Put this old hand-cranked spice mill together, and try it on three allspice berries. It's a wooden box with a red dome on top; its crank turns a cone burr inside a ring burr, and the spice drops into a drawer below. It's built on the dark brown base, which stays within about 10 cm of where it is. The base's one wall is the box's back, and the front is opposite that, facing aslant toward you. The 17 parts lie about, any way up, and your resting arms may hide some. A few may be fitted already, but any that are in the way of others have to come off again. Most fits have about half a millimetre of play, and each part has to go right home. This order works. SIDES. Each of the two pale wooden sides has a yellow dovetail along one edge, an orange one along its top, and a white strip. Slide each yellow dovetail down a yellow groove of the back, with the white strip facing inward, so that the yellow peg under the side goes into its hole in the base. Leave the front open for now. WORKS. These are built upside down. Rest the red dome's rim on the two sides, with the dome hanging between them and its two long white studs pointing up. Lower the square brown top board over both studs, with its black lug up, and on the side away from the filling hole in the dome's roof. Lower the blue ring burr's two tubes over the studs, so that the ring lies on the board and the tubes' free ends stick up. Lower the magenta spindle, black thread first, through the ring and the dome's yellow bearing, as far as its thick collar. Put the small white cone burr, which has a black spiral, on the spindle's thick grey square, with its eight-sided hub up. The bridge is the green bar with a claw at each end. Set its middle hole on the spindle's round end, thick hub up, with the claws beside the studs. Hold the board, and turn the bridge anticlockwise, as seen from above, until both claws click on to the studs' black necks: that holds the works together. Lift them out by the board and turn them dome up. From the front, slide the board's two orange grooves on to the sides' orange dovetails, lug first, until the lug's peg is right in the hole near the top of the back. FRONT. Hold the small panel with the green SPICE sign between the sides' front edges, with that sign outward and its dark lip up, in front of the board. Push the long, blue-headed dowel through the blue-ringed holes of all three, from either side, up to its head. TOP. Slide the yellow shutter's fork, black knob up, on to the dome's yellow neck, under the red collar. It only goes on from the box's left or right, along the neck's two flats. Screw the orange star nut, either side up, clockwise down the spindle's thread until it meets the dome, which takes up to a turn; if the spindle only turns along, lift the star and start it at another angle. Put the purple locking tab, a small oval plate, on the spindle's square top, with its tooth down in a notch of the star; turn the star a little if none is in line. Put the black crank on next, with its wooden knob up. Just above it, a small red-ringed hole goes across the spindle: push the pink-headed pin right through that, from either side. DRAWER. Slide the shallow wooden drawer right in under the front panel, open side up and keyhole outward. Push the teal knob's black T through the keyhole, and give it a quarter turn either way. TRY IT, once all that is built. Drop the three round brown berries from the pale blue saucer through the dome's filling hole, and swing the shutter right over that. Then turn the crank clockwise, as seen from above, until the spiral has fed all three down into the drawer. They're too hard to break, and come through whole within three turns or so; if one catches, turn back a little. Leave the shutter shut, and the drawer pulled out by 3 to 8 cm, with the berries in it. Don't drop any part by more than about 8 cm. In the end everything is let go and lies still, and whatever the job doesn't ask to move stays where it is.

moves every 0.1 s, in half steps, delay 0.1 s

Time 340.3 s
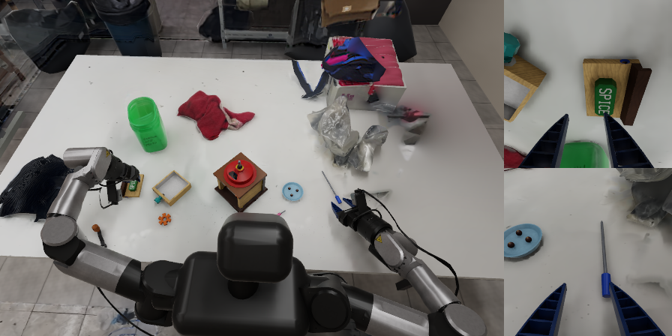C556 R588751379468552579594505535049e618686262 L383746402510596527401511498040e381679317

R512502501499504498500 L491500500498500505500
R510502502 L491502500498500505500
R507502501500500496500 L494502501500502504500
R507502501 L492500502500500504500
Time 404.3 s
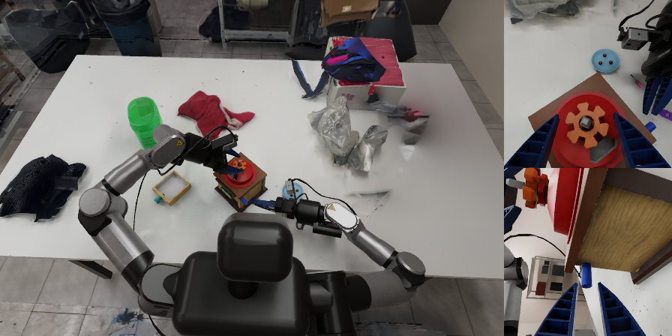C556 R502737372405514529519596518023e613718302 L493714399572567517522501402062e399679340

L499500498501464502500
L498500496502464504500
L499498498500466504500
L499496498500466504500
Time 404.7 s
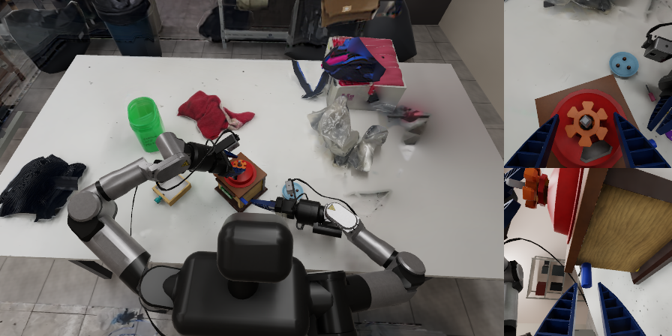C556 R502737372405514529519596518023e613718302 L492714399564568535548500412062e396674336

L502498499501464502500
L501498497501464502500e512488505
L501498497499466503500e518492513
L505496497499466503500
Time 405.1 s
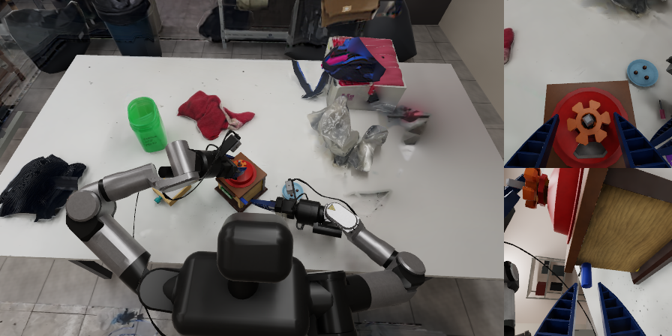C556 R502737372405514529519596518023e613718302 L492714399551570550571499429062e398669335

L504496498501482502500
L504498498
hold
hold
